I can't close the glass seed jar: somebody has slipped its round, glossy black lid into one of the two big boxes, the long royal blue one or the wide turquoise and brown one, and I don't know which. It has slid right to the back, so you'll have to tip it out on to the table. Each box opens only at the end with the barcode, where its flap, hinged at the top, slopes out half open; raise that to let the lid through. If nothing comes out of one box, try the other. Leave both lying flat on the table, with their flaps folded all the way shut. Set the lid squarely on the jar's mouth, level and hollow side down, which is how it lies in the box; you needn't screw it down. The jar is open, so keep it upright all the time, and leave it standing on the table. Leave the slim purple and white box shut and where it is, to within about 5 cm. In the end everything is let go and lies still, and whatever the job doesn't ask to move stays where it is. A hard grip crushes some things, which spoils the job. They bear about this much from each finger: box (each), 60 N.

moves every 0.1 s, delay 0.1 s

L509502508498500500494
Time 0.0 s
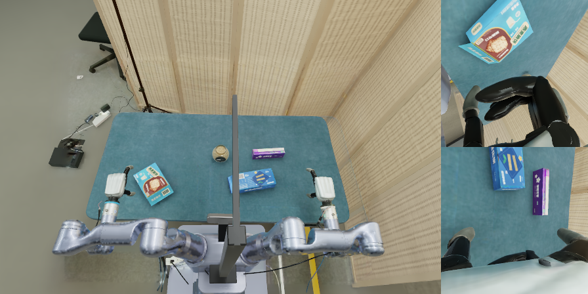C559 R610775372466578553493442581104e629716294 L405776371554569548489448585103e390709296

L518504515497500499494
L527504522495501498494
L528505523492501498500
L530503524492502498500
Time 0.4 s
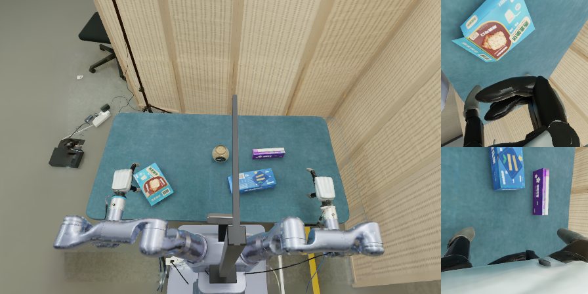C559 R610775372466578553493442581104e629716294 L411777376553571546489453587098e390708300

L520502517495502499500
L521502516494501498500
L524505519492500499500
L533503523492502498500
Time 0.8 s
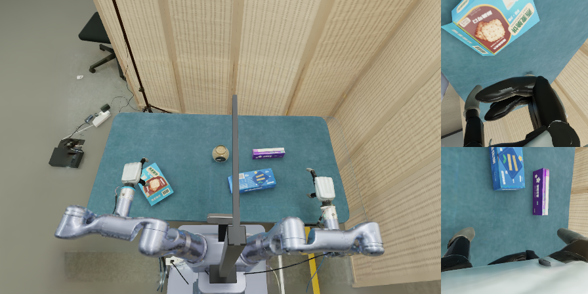C559 R610775372466578553493442581104e629716294 L419779383555575538489462592096e391705307

L523502516494502498500
L523502515494501498492
L526504517491501499492
L535503520491502497500
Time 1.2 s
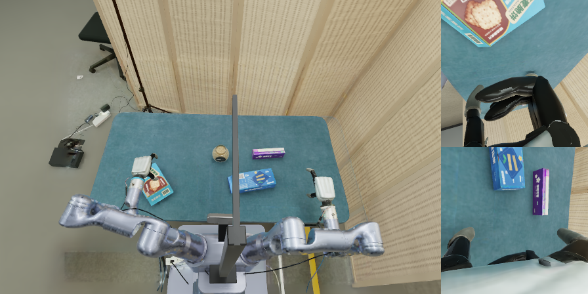C559 R610775372466578553493442581104e629716294 L431781391557577528490473596090e394702316

L524501514494502498500
L524503512493501498500
L528505514491501499500
L537503518491502498500
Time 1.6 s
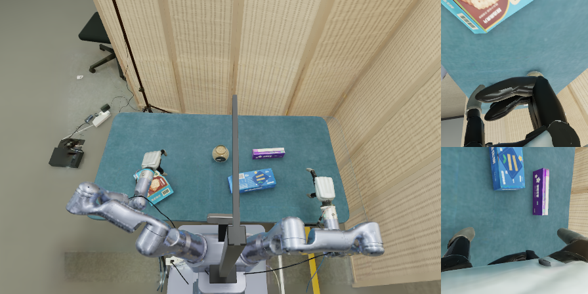C559 R610775372466578553493442581104e629716294 L439783396559579519490483598088e398700324

L526501512494502499500
L526503511493501499493
L529506512491501499493
L538504515490502497500
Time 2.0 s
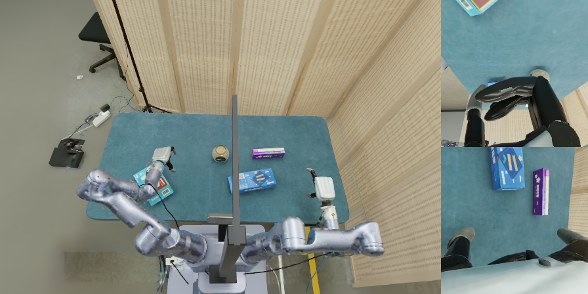C559 R610775372466578553493442581104e629716294 L451785402560580508491497600083e405696335

L526503510493501498500
L526503509493501499500
L531507509491501499500
L539506510490502498500
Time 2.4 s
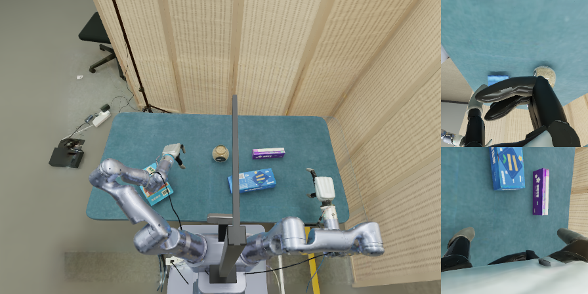C559 R610775372466578553493442581104e629716294 L462787407562579498492509599081e414693343

L526505507493501498500
L526505506492501499494
L529508505489501499494
L540506506489501498500
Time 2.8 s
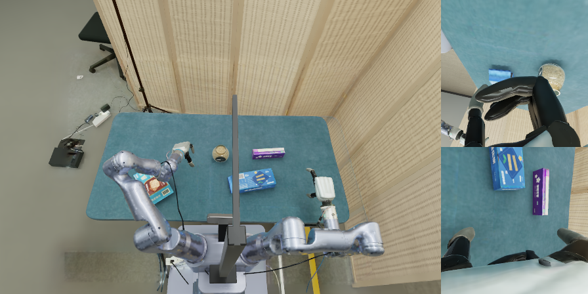C559 R610775372466578553493442581104e629716294 L471790409562577489493519598079e423690349

L527505504493501499500
L528506501493501499500
L530509501490500499500
L539509501488501498500
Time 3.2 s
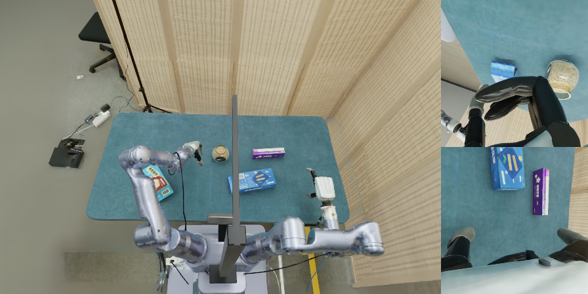C559 R610775372466578553493442581104e629716294 L485793411563574477495534594075e438688354

L527505501492500498500
L527505499493499497500
L529510496491500499500
L539511495489499497500
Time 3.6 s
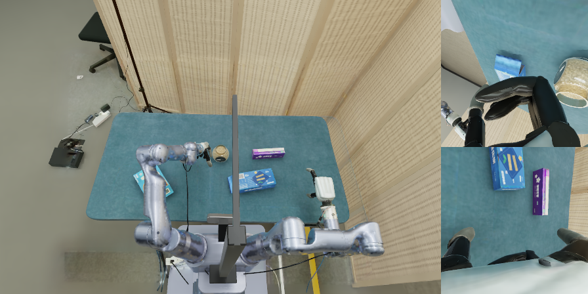C559 R610775372466578553493442581104e629716294 L494795411563570468497544590075e451688356

L528507496492498497500
L523510492492498498500
L524514489491500500500
L530515486491499499500
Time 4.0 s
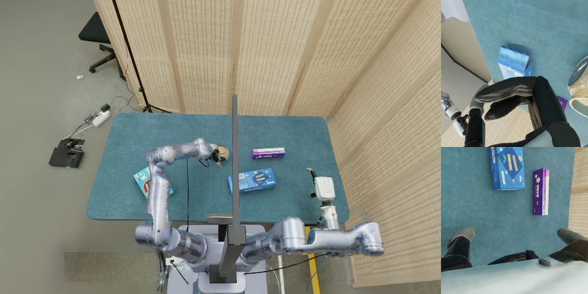C559 R610775372466578553493442581104e629716294 L508800408564564458498556583075e456697359

L521511490493499499500
L515510491496500500500
L513510492
L510510491
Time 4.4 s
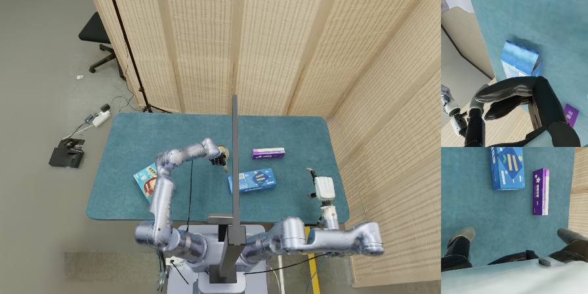C559 R610775372466578553493442581104e629716294 L516804404565560454498563578075e461704361

L508508493499501500500
L506507495
L506505496
L505505496
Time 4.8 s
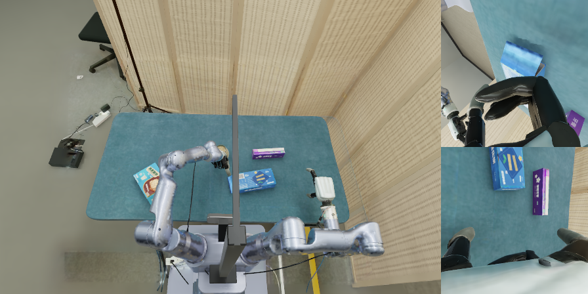C559 R610775372466578553493442581104e629716294 L519807401565559453498564577075e464706361

L505505496
L505505496
L505504496
L503502498
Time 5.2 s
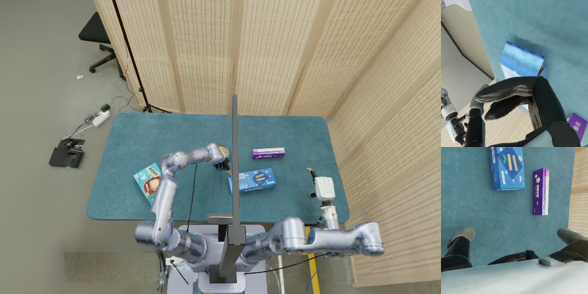C559 R610775372466578553493442581104e629716294 L521809400565559453498564577075e465707360

hold
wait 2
L500508499
L500516498
L499525497
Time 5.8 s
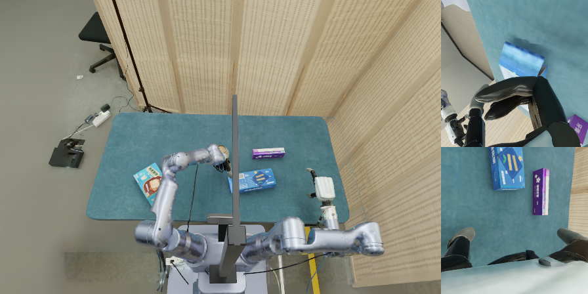C559 R610775372466578553493442581104e629716294 L522811400565559452499563577075e466709360

L499529497
L499524494
L500517492
L501509489
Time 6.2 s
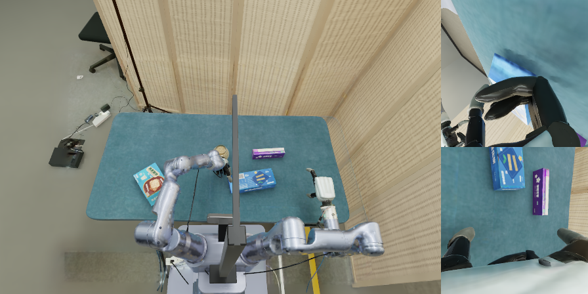C559 R610775372466578553493442581104e629716294 L522820398565559453498564577075e468715360

L502504485
L497497487
L491492492
L487487496
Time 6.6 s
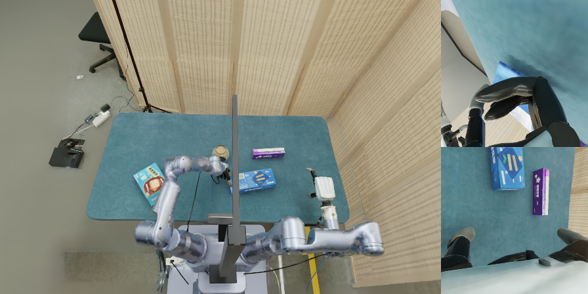C559 R610775372466578553493442581104e629716294 L522822392566559452498564577075e468713360

L488482498
L491478501
L495476501
L501477501
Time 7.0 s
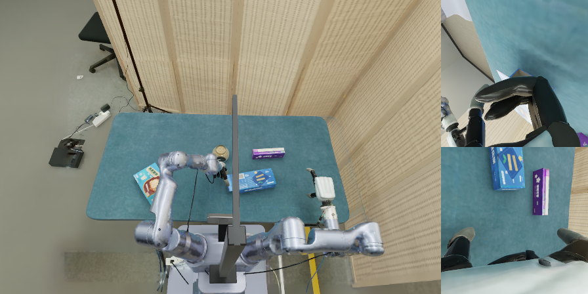C559 R610775372466578553493442581104e629716294 L517815391565559452499564577075e464705360

L505478502
L502484506
L498489511
L494489518
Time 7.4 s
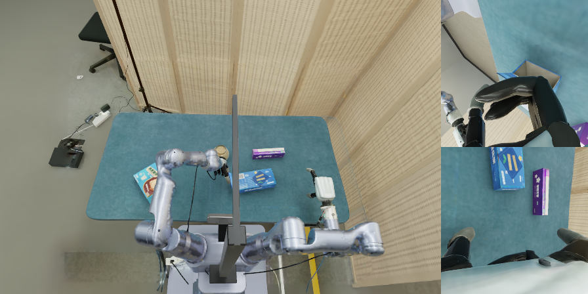C559 R610775372466578553493442581104e629716294 L519808391564559452499564577075e462701360

L492485521
L494483517
L496482511
L498489505
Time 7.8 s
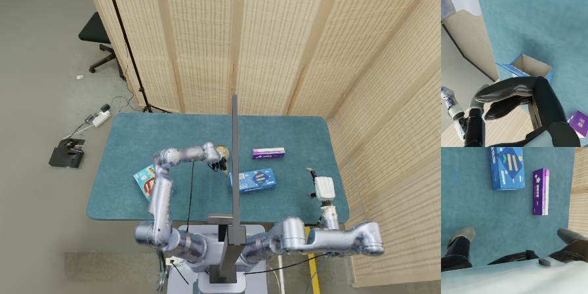C559 R610775372466578553493442581104e629716294 L516803398564559452499564577075e459701360

L499495504
hold
hold
hold
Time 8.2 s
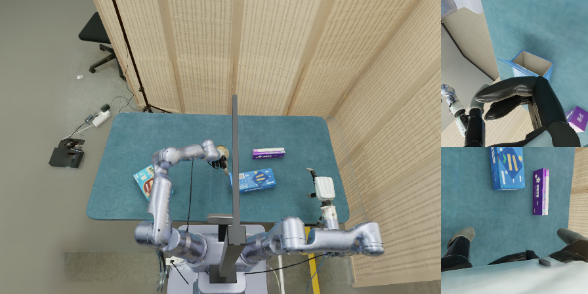C559 R610775372466578553493442581104e629715295 L516801399565559452499564577075e458700360

hold
R496505509497500498500 L491498499500501503509
R491510518495500496500 L483496498500504505509
R486513526492499494500 L477494497501506509509
R485515528490499492500 L474494496502507511508
R486513526490500493500 L477495495502507511506
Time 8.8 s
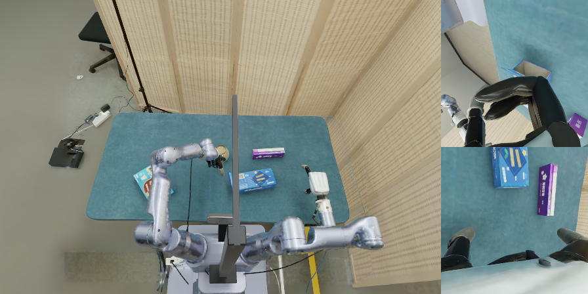C559 R608779378471583547490448585104e629714299 L510800398558563450498563577076e457699360

R484514525489500493500 L475495495502508511509
R482516526488500491500 L472496493502509512509
R484513521490499493500 L477496495502507510506
R483514519490500494500 L476497494502508511509
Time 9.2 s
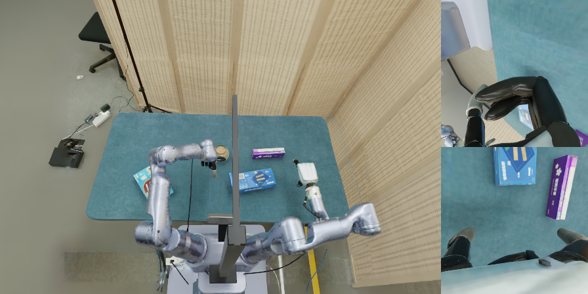C559 R601786389484593532484466592104e627710310 L499798395540574445497561579084e457694359

R481517521488500491500 L472496493503509513508
R480513517490499495500 L476497494502507511506
R479514514490500494500 L476497494502508511509
R478519515487500491500 L470497492503509513509
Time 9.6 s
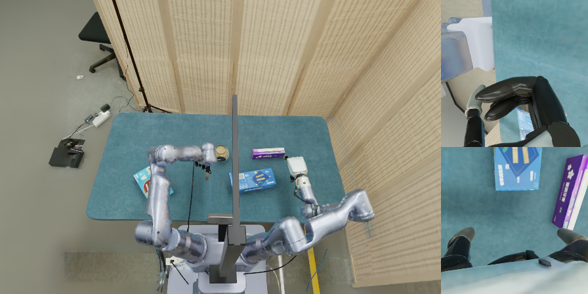C559 R595791395493598520480479596104e624708319 L490797392524579444496559581089e457691358

R477514512490499496500 L476497494502507510506
R479514510491500494500 L476497494502508511505
R477520510488500490500 L470497493503509513505
R477515508490500495500 L476498493502507510500
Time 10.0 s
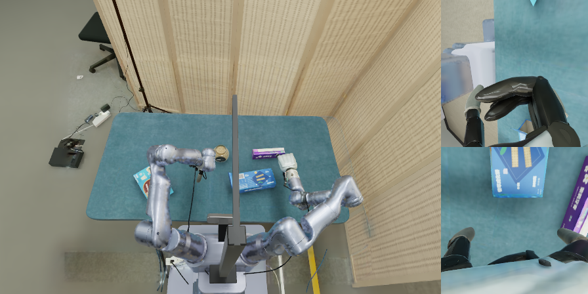C559 R587799401508600503479499598104e616708333 L478796389502583445496555583095e458688357

R478516504491500495500 L476498495502507510500
R477521502489500492500 L472498494502509512500
R474519501491500494500 L474498493501507511500
R482515500495500497500 L477498495502506508500
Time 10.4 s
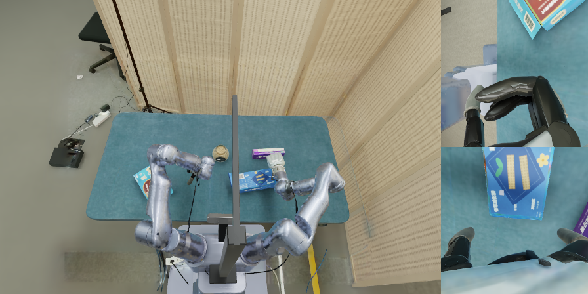C559 R578806402517598489479515597104e605708345 L468796386484583447497553585095e459687356

R488513498497500498500 L478499496502506507500
R490511498497500498500 L477499495501505507500
R492508499 L482499497501503505500
R494506499 L485499498501502504500
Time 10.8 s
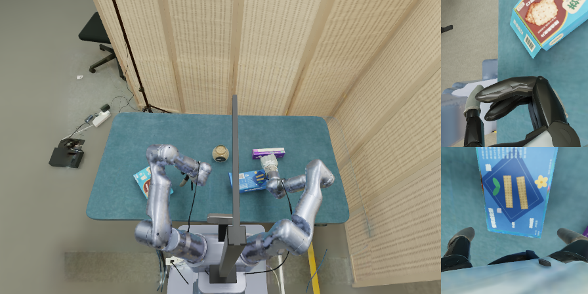C559 R573811402520597484480520596104e599711350 L460796384472582450498551586095e459686356

R497504499 L488500499501502503500
R499502500 L490500499
L491500499
L491499499
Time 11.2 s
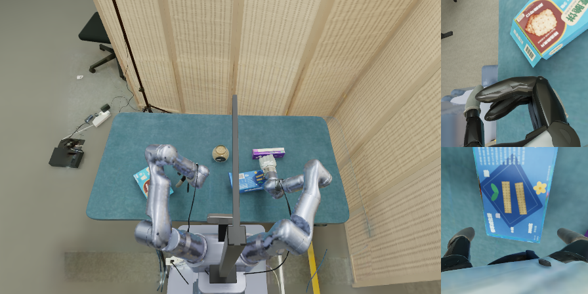C559 R571812402520597484480520596104e598713351 L456796383468582452499550586095e458687356

R500501499 L492500499500500501500
L493500499
L495500500
L496500500
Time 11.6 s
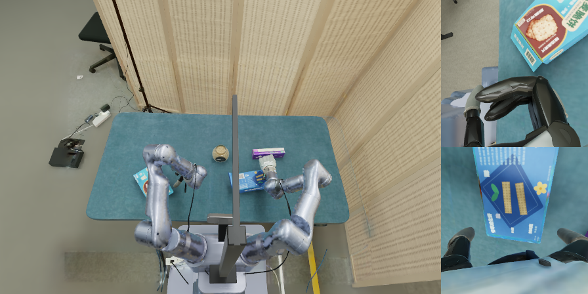C559 R571812402521597484480520596104e597713351 L453796383468581452498550586095e456686356

hold
hold
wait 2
R500506500499500499500
R500511500
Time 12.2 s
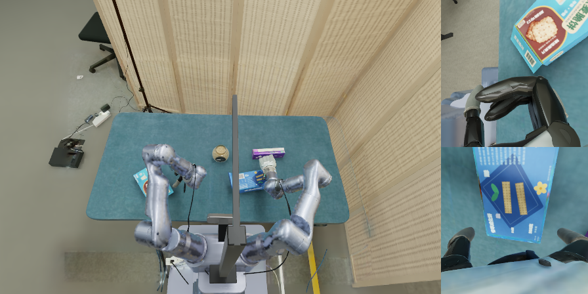C559 R571812402521597484480520596104e597713351 L452796383468581452498550586096e456686356

R499516498
R500518497
R502513493
R503506491501500500500
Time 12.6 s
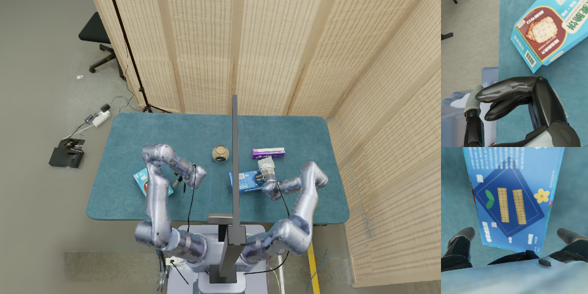C559 R571818401522596483480521596104e596718352 L452796383468581452498550586096e456686356

R502504492505500501500
R502505493508500502500
R502507495510500502500
R502507497511500502500
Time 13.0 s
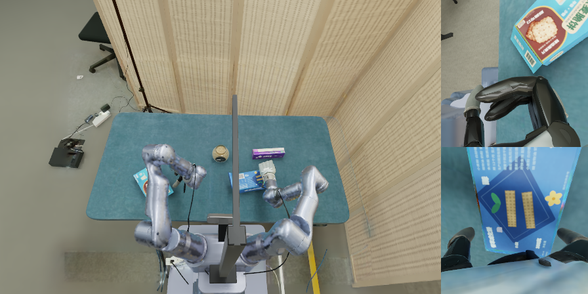C559 R572820398520598491480513597104e598725349 L452796383468581452498550586096e456686356

R501507500509500502500
R500507502508500502500
R500504504505500501500
R500504503
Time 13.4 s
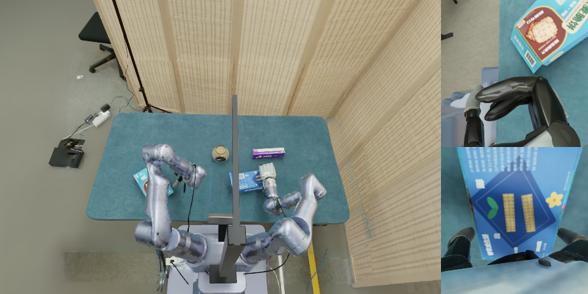C559 R572823399517598503479501598104e599734346 L452796383468581452498550586096e456686356

R500501503500501500476
R499501501500500500476
R499500501500500500489
R499500501500500501490
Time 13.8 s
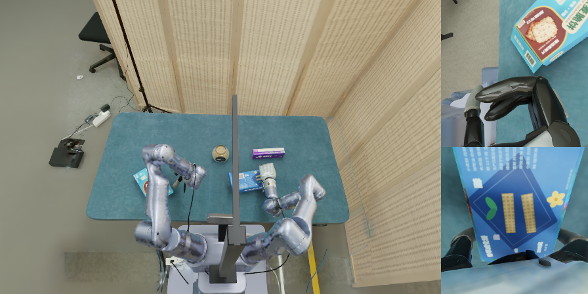C559 R572823399518598504480500598095e599735346 L452796383468581452498550586096e456686356

R499500501500500501490
R494494501501500497490
R488488502501500492490
R478479503503500487490
R471473504504500484490
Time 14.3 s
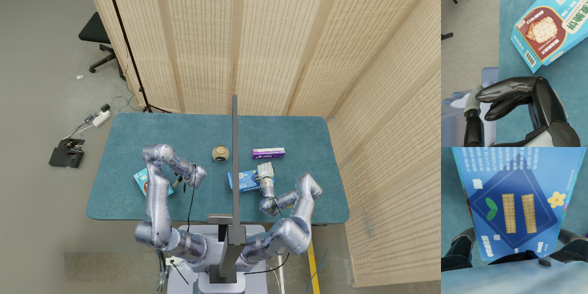C559 R570820399527596504480501598095e594735348 L452796383468581452498550586096e456686356

R466471504505500484490
R467471505505500483490
R467472504505501482490
R466473504506501483490
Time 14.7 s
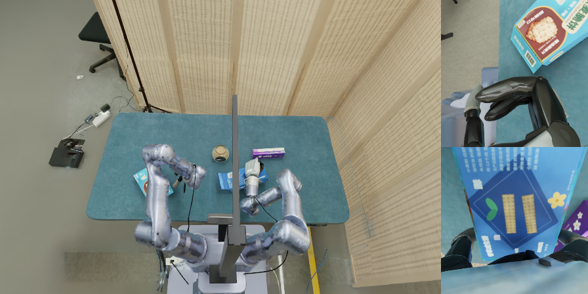C559 R557810400551586509479502598094e575738354 L452796383468581452498550586096e456686356

R464475502505500483490
R464476501505500482490
R467481501505501485490
R472486500504500488490
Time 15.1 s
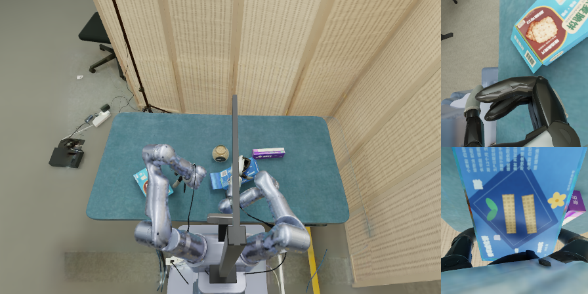C559 R545802401569571514479502598094e556740353 L452796383468581452498550586096e456686356

R479488500503500490490
R485491500503500493490e473496492
R488493501502501495490e477495493
R489493501502500494490
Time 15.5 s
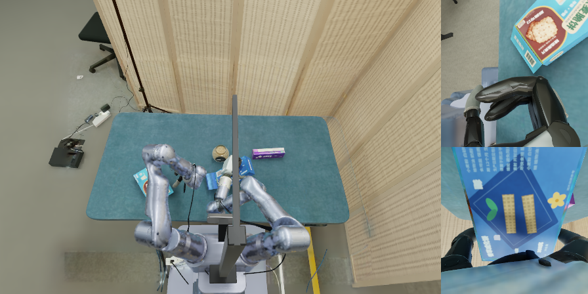C559 R536798401579559516479501598094e542741349 L452796383468581452498550586096e456686356

R490494501502500496490
R492495500502500497490
R494494501502500497490
R494495501501500496490e486495494
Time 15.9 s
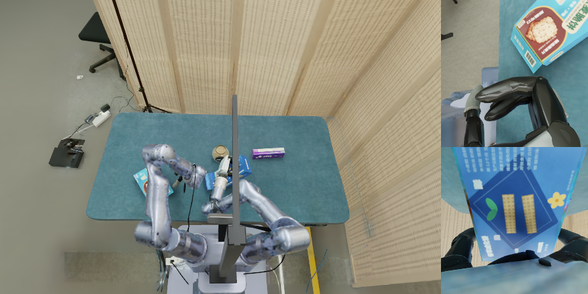C559 R532796401582554517479501598094e537741346 L452796383468581452498550586096e456686356

R493495501501500497490e485495493
R494495501502500497490
R498496501
R500497501
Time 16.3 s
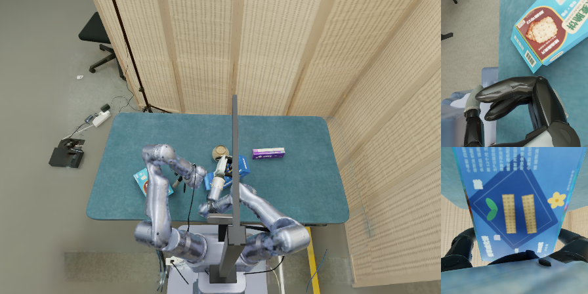C559 R529795401585550518479501598094e532740344 L452796383468581452498550586096e456686356

R501497502
R501497502
R501497502
R501497501
R500497501
R500498501
hold
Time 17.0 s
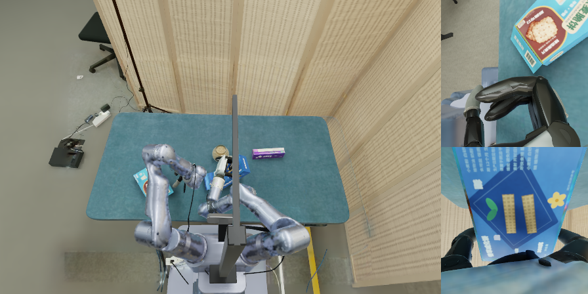C559 R530795401585549518479500598094e532740344 L452796383468581452498550586096e456686356

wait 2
R507500502500500502490
R513500503499500503490
R524500504499501504490
R530501506499501506490
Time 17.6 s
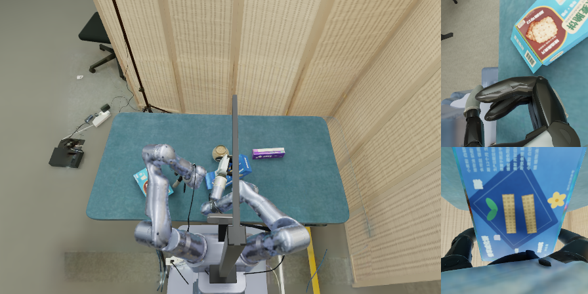C559 R533795402583553518479500598094e536739347 L452796383468581452498550586096e456686356

R536505507498501508490
R537507507497501510490
R527506504498501507490e524488512
R526508505498500509490e525489510
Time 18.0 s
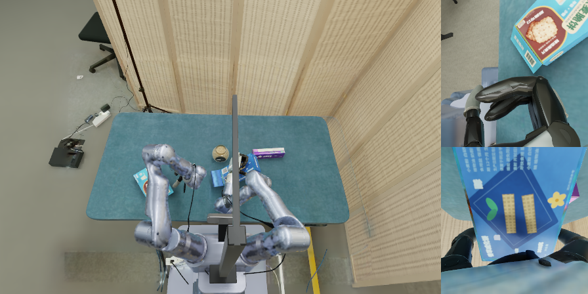C559 R545796404576563516480500598094e549735354 L452796383468581452498550586096e456686356

R528514505496499512490
R531512505497501510490
R529513505497501511490
R529517505496500513490
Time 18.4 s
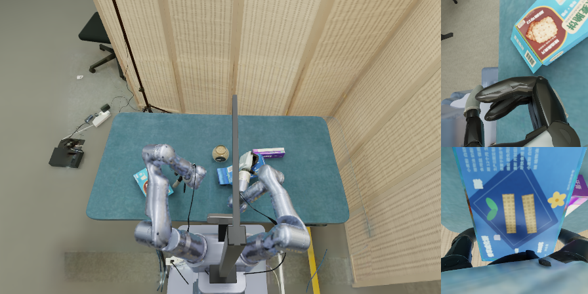C559 R555800406567572514480499598094e559731357 L452796383468581452498550586096e456686356

R528514504497500511490
R527517503497500512490
R526521504496499515490
R524517502497500511490
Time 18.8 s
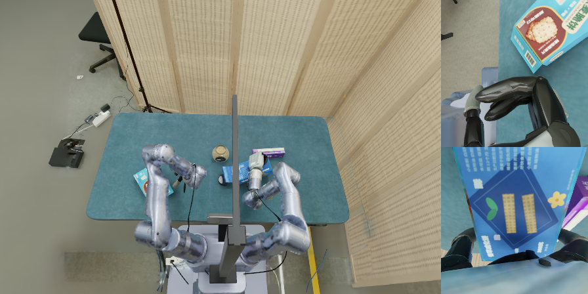C559 R566807409550586511479499598094e576728357 L452796383468581452498550586096e456686356

R521517502497500511490
R517520502496500513490
R521518502497500510490
R515516502497500509490
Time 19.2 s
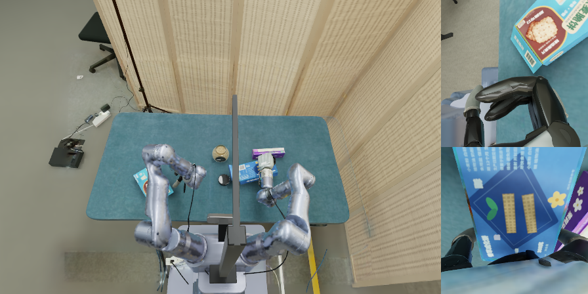C559 R575814411535593508480499598094e588726354 L452796383468581452498550586096e456686356

R511515500497500508490
R509512500498500507490
R507510500498500506490
R504506499499500503490
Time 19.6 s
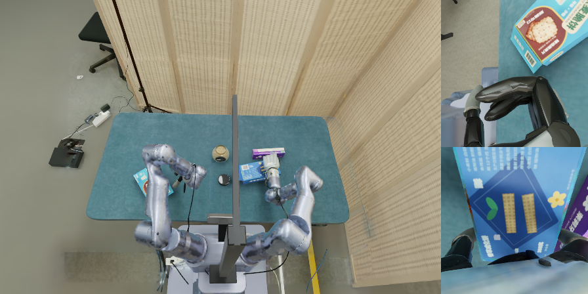C559 R579819411525597505480500598094e594726351 L452796383468581452498550586096e456686356

R502505499499500502490
R501507499499500503490
R501508499499500503490
R501508498499501504490
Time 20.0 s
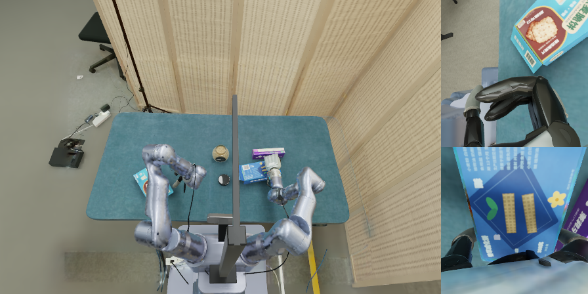C559 R580820412522597505479500598094e596727350 L452796383468581452498550586096e456686356

R499509498498500504490
R499507498
R498504498
R499504498499501502490
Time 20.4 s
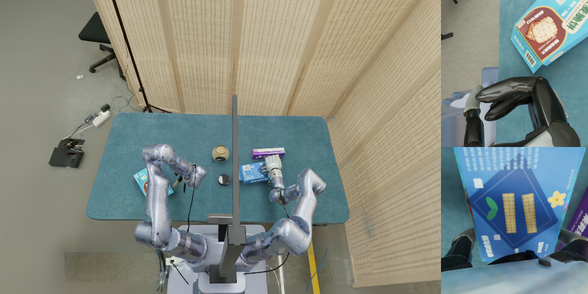C559 R581822412519598504479500598094e597728350 L452796383468581452498550586096e456686356

R499503498
R499502499
R498502499
R498502499
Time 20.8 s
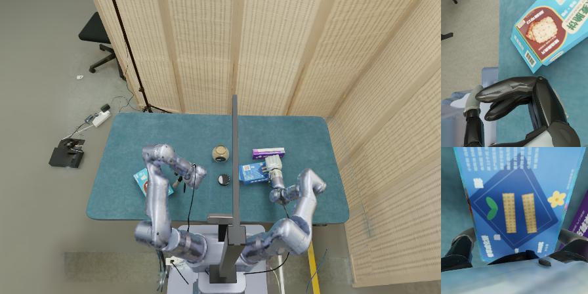C559 R581823412518598503480500598094e597728349 L452796383468581452498550586096e456686356

R499501499
hold
hold
hold
R500500500500500500514 L495502510501502500500
